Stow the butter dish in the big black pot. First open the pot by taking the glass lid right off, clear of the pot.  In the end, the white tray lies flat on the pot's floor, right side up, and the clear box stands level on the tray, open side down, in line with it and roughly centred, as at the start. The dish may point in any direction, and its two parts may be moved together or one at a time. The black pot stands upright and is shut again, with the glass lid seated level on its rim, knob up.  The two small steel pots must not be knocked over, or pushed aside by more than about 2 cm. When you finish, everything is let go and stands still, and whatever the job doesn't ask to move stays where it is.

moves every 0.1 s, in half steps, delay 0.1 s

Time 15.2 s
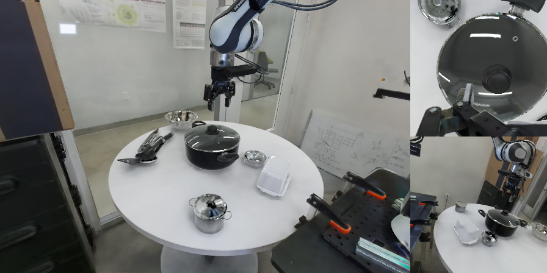C526 R516568442500600499424500435082e587448364

R500500511
R500502506
hold
hold
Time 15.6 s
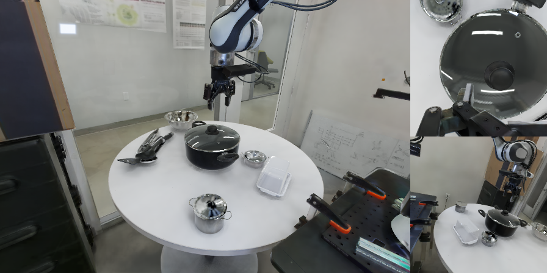C526 R516567444500600500423500436082e587448364

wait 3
R490522505
R480544512
R475572516
R473584515
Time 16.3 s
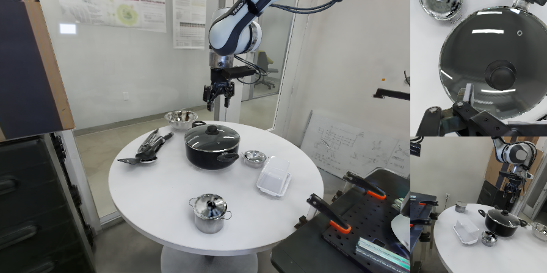C526 R515570445500600500423501436082e586450366

R476576512
R483566511
R488552508
R493542506
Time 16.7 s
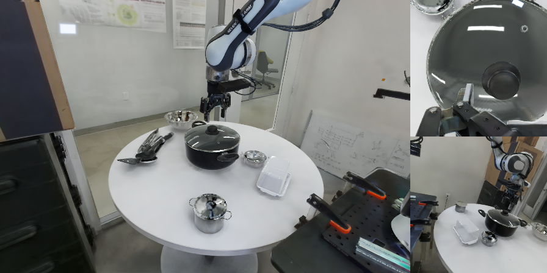C526 R512582446500600500423500436082e583457370

R496534505
R497526503
R499522504
R499518504
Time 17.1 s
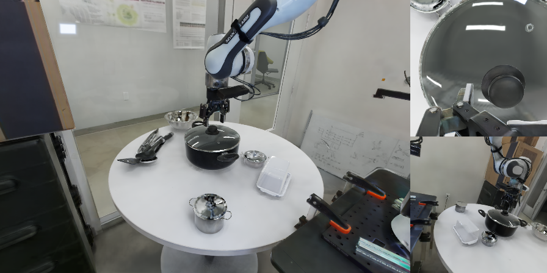C526 R512588446500600499423500436082e581460372

R499518502
R499518502
R499520502
R499514502
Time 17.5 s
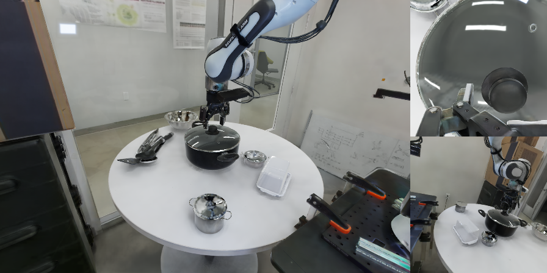C526 R512590446500600499423499436082e581462373

R499508502
hold
hold
hold
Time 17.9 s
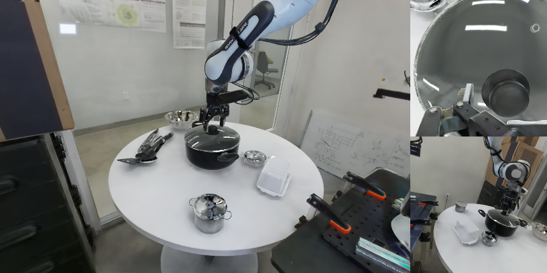C526 R512592446500600500423500436082e580462374

hold
hold
R500500500499500502460
R500500500499500502460
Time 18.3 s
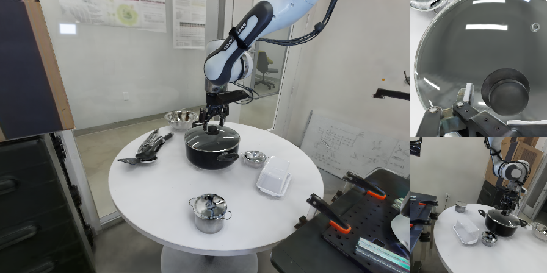C526 R512592447500600500423501436081e580463373

R500500500499500502460
R501500498497500501460
R501500498497500501460
R501500498497500501460
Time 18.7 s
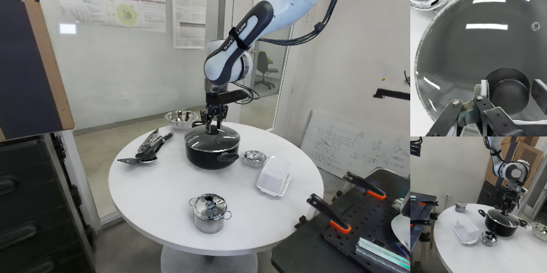C526 R512592447500600501423501436048e580463373

R501500498497500501460
R498496499499500502460
R498496499499500502460
R498496499
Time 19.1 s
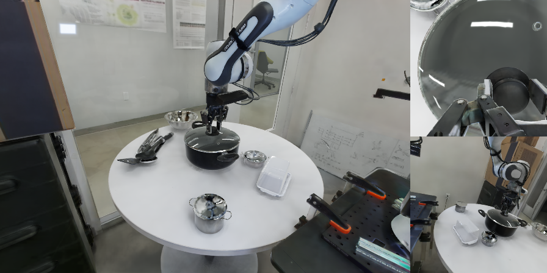C526 R512592447501600500423501436044e580463373

R498496499
R498496499
R498494499
R498472499
R498448499
R505418504
R514392508
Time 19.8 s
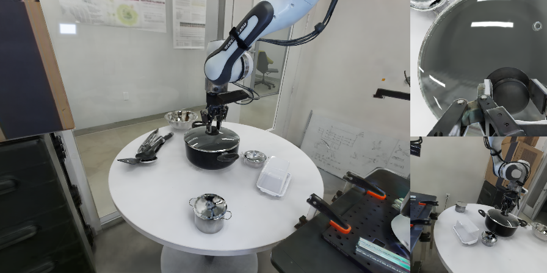C526 R512591447500600500423500437044e580462373

R539400522498506499490
R563418536496512499490
R567446533496512499490
R576470536497512497490
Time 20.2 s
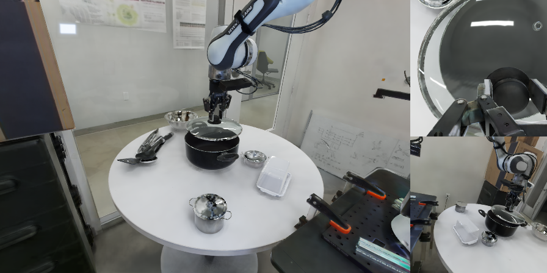C526 R515580452498600501420499440044e584458372

R578482537497510497490
R581484540497510497490
R559484525497506497490
R560484528497508497490
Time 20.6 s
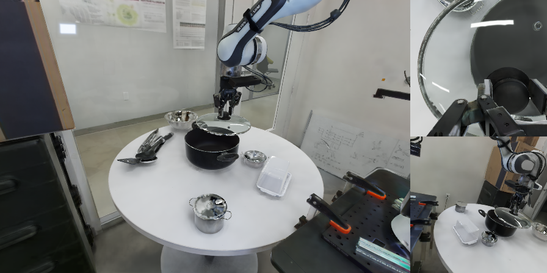C526 R526579460498600501416498446044e588457374

R562484533496510499490
R571484543496512499490
R555484534496508499490
R558486540497508497490
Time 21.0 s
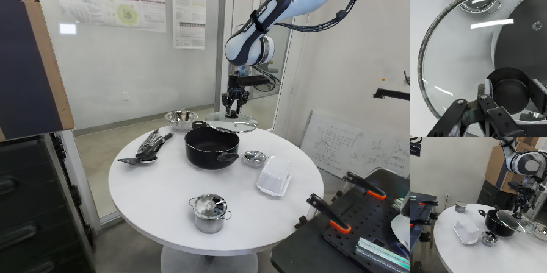C526 R535579466497600500413498451044e591457376

R559488542496508499490
R564492551496510499490
R549494540496508499490
R553496545496508499490
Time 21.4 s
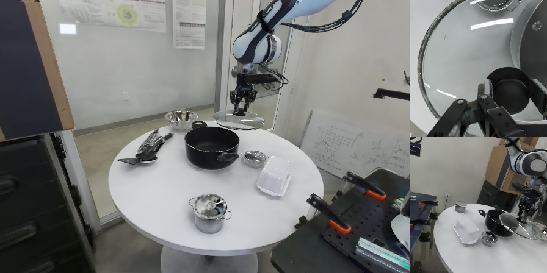C526 R544578472497600500410497457044e594458378

R555500547496510499490
R562500554496512499490
R568506561496512499490
R572512563496514499490
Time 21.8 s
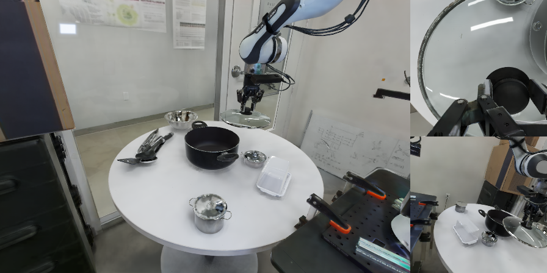C526 R554579479497600500407497463044e597460381

R562514556496512499490
R546536546496508499490
R535554537
R521558528498502499490
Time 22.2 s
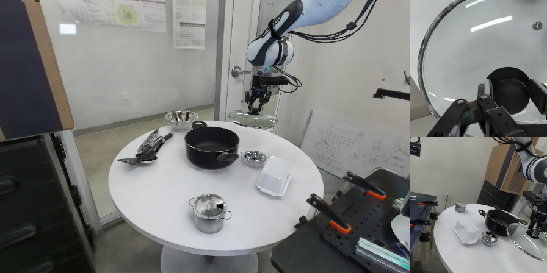C526 R564584486496600500405496470044e600465385

R511570521
R502578518
R497580518
R495582517
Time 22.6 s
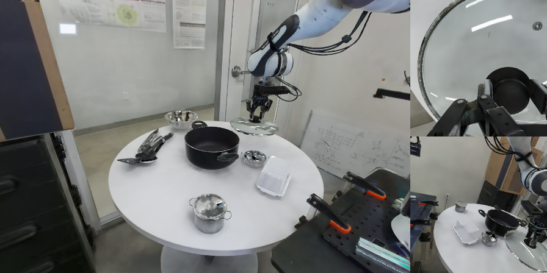C526 R567595487496600498404496471044e600472389

R495576517
R495566517
R495554517
R495534517
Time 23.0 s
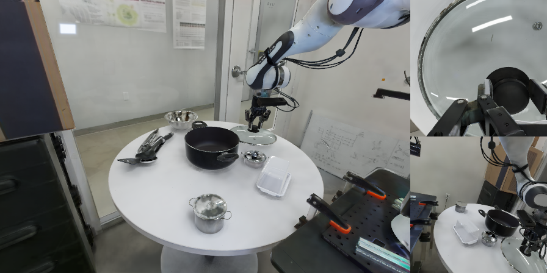C526 R567608487496600497404495472044e599480392

R495524517
R496518516
R496516516
R497516514
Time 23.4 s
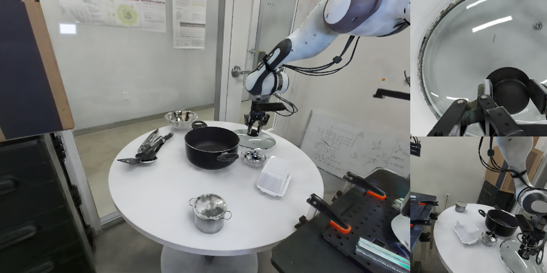C526 R566613488496600498404495472044e599484393

R497514514
R497514512
R497514512
R497514512
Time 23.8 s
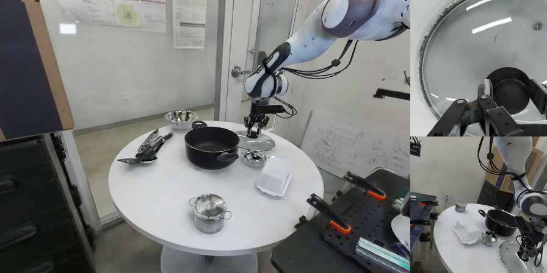C526 R566615488496600498404495472044e599486394

R496512509
R497512507
R497512507
R498512506
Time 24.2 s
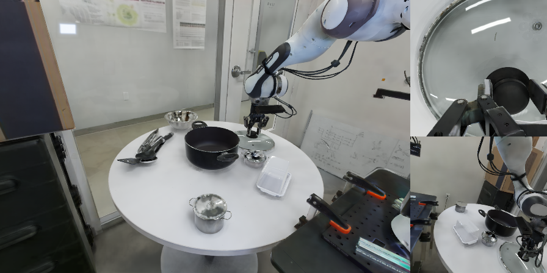C526 R566616489496600498404495472044e599487394

R498512506
R498512506
R498512506
R499510504
R499506502
R500504500
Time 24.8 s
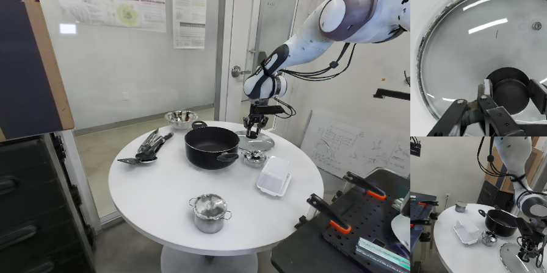C526 R566617489497600499405497470044e598488394

hold
hold
hold
R501502498498500499537
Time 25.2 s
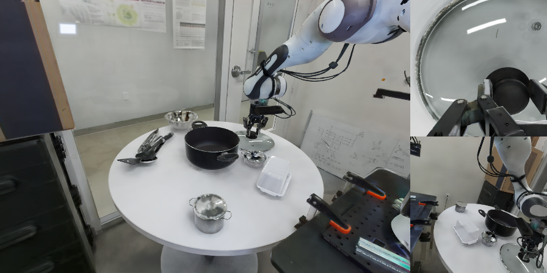C526 R566617490497600499405497470044e597488394

R501502498498500499537
R501502498498500499537
R501500498498500499531
R503496499500500500522
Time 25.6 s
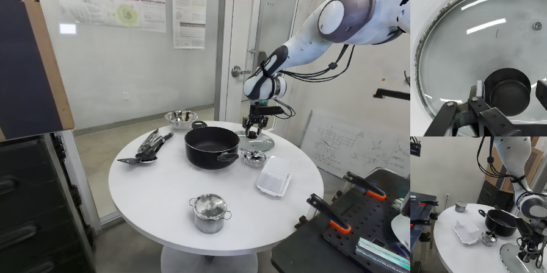C526 R566618490496600499405496470064e597489394

R503494499500500500513
R503494499500500500505
R501494496
R501494496
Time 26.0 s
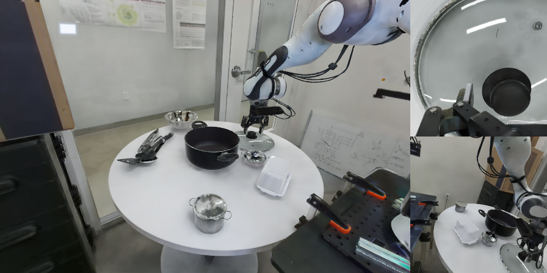C526 R566618490496600499405496470081e597489394

R501494496
R501494496
R501494496
R501494496
R501496496
R502472494
R502450490
R504424467498506499500
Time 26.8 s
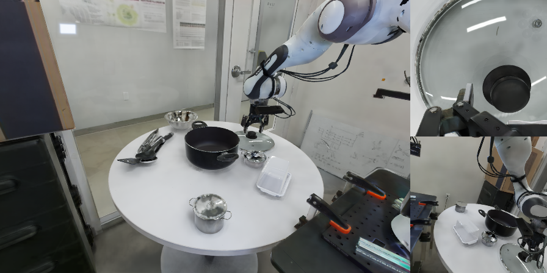C526 R566616491496600500405496470081e598487394

R508404441496512499500
R512418410494522498500
R511436388494530498500
R509458383497532497500
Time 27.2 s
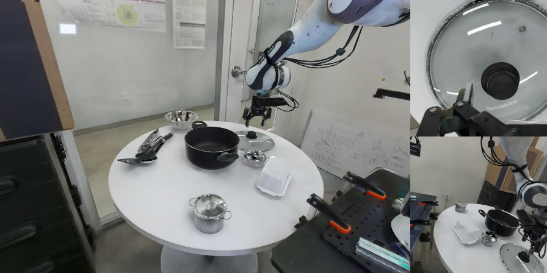C526 R566605486496600499404496474081e598477390

R510474381499534497500
R514480383501534496500
R518482382501536496500
R515482411501528496500
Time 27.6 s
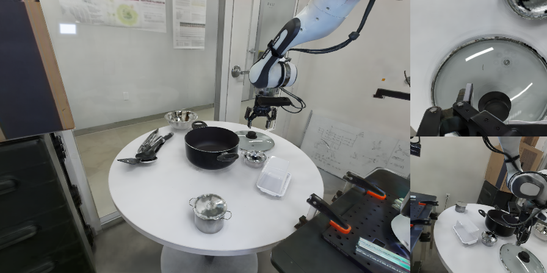C526 R567601471497600498401496487081e598464384

R515480413501528498500
R513480413503530499500
R514482403503534499500
R511486423503528499500
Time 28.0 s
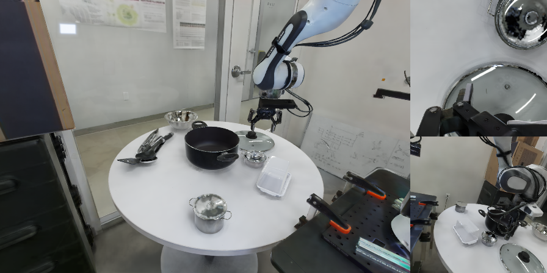C526 R568600459497600498400497499081e597456378

R510484418503528497500
R511484416503530497500
R513484406503534499500
R509484426503526499500
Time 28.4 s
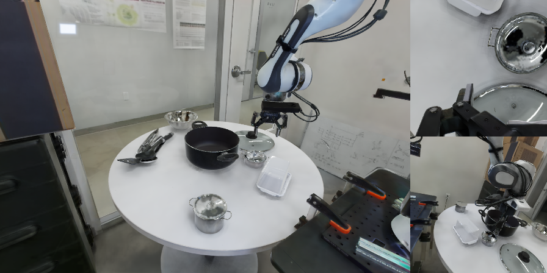C526 R570599447498600498401498511081e597451372

R510486425503528499500
R509486422503530499500
R512490410503534499500
R508490430503526499500
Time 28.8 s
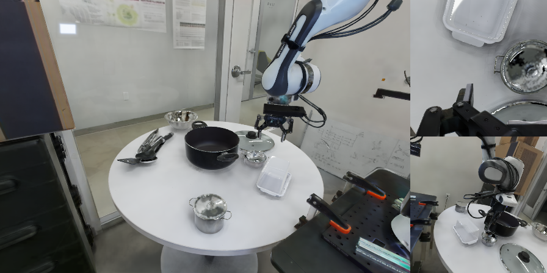C526 R571599435499600498402499522081e596446366

R507492428503528499500
R508492424504530500500
R510496414504534500500
R507494432504526500500
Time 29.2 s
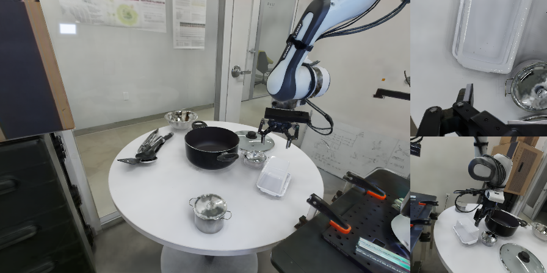C526 R572599423499600498406500533081e596442361

R507494434503526499500
R506494440504526500500
R505494442504526500500
R505494448504524500500
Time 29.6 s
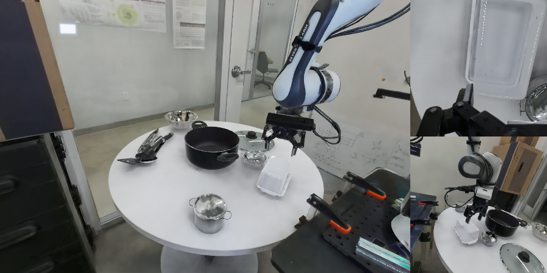C526 R573600412500600498409501542081e595440357

R504494457504522501500
R502492468504520501500
R501492477504518501500
R499492480502516501500
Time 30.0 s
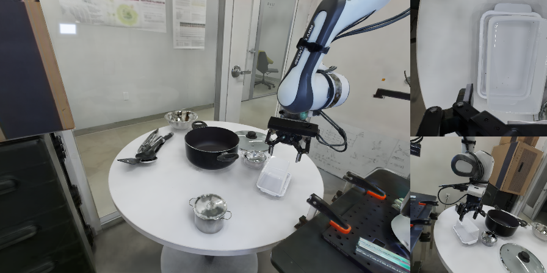C526 R574601405500600499413501549081e595439355

R496492483502514501500
R495492485504514501500
R495492485504512501500
R496494488504512501500
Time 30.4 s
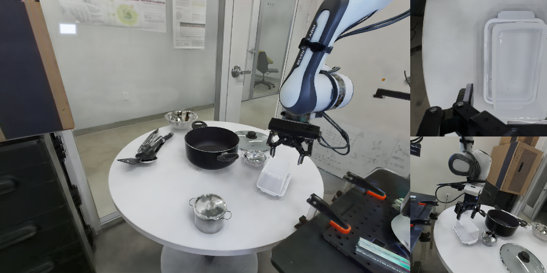C526 R575601402500600498415501552081e595438353

R495494492504510501500
R494492500504510501500
R492492503504508501500
R492492505504508501500
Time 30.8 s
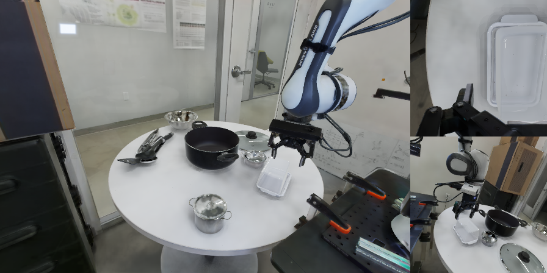C526 R575601400500600498416501554081e595438353

R492492505504508501500
R494494504502506501500
R497496501
hold
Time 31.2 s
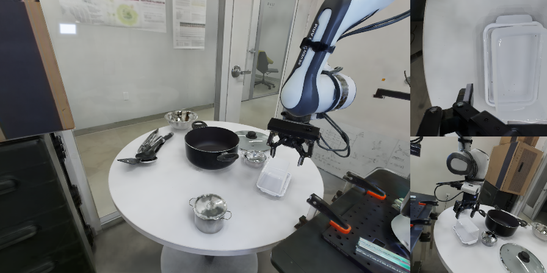C526 R574600400500600500417500556081e595437352

hold
hold
hold
hold
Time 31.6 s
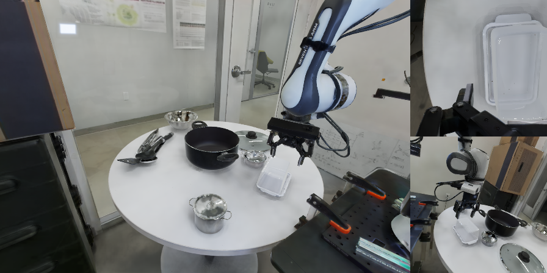C526 R574600400500600500418500557081e595437352

hold
R493500508
R486498514500496500500
R480498518
R479498520
R481500521498496499500
R482502519
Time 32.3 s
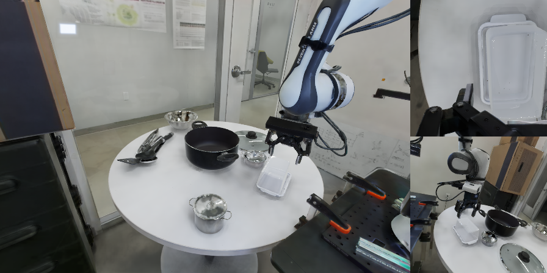C526 R572599402499600501417499556081e594437351

R484504519496496499500
R482504519496494499500
R485506516497494497500
R491508512495496496500
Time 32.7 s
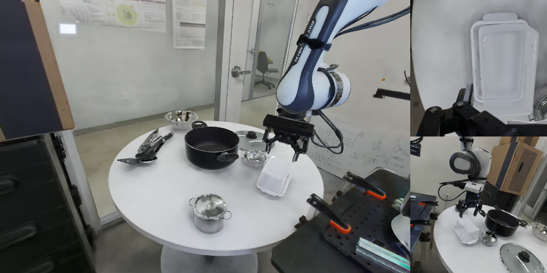C526 R570598404498600502417498555081e594437351

R494510509495496496500
R497512507495496496500
R499512508495496496500
R499512508495496496500
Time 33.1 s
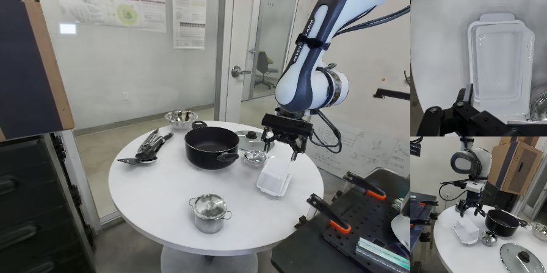C526 R569598404499600502416498554081e594437351

R499512508
R500510506
R500508504
R502504501
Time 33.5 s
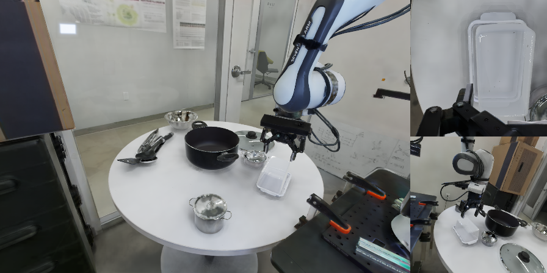C526 R569599405500600500415500553081e593438352

hold
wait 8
R499496497
R497518501499498502500
R496536505499496502500
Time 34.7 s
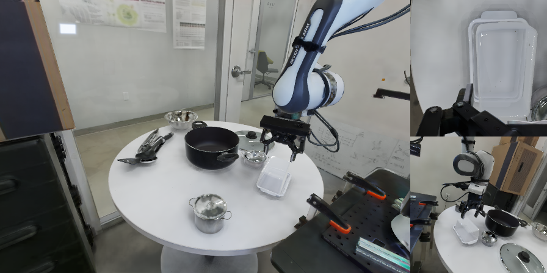C526 R569600405501600500415501553081e592439353

R495540507
R496550509
R496554511504494501500
R496548511504494501500
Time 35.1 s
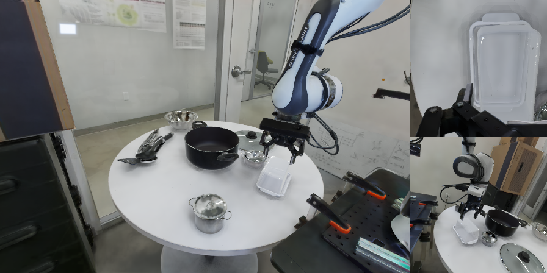C526 R569603404500600498415501553081e592440356

R496546511504496501500
R496542511
R496536511
R496536511
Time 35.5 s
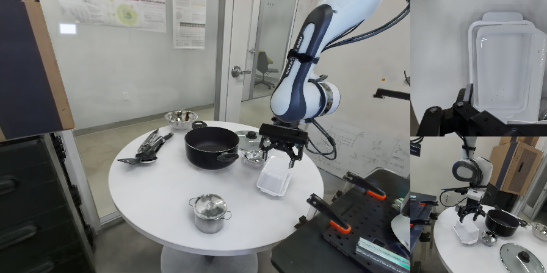C526 R569607404500600498415501553081e590443359

R496534509
R496532509
R497532507
R497532507
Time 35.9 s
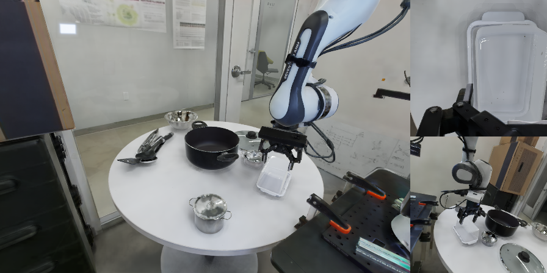C526 R569609405500600498415501553081e589445361

R497528507
R497522507
R497518507
R496516509
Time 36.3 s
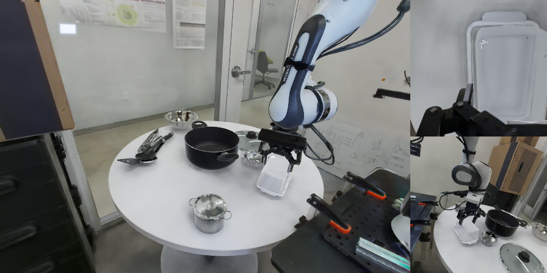C526 R569611404500600498415501553081e589447363

R498516506
R500512504
R501508503
hold
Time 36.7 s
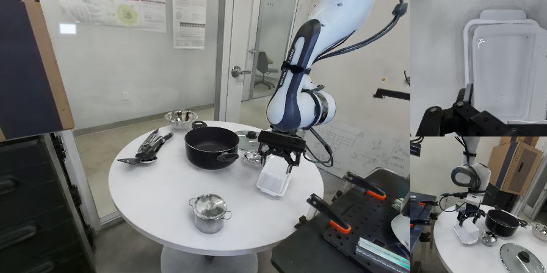C526 R569613405500600500414500552081e587448364

hold
R500496500
R498496499
R498496499
R498496499
R501496498
R501496498
R501496498
R501496498
R501496498500500500460
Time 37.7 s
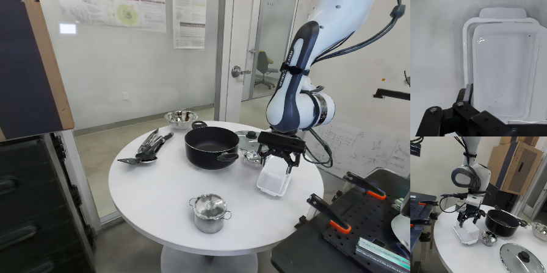C526 R569614406500600500414500551081e587449365

R501496498500500500460
R501496498500500500460
R501496498500500500460
R501496498500500500460
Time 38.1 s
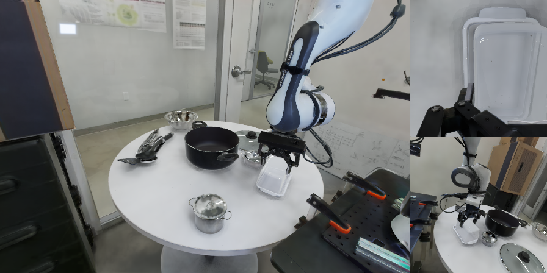C526 R569614406500600500414500551079e587449365

R501496498
R501496498
R501498496
R501498496
R502472494
R501446496
R501400496
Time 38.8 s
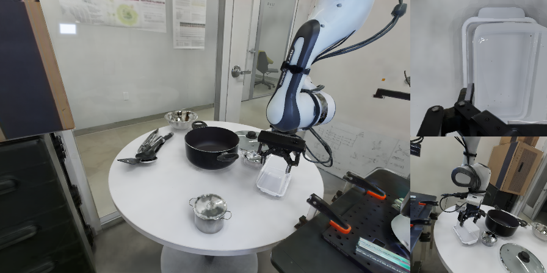C526 R568612406499600501414499552079e588447363

R500364494
R492350482498494499490
R482350469498490499490
R479380460498476499490
